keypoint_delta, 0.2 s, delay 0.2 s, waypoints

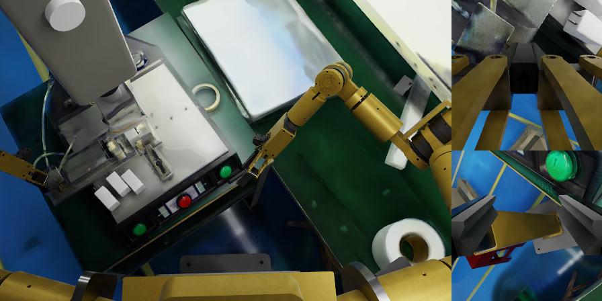R 52 1148 309, -51 77 -39, 25 56 79, 61. L -464 1069 263, 26 97 -6, 90 -26 -35, 0. Camera 1337, 0 95 32, 100 0 0

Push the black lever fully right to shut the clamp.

R500500500499497496501503504 L416500473514493498518495504
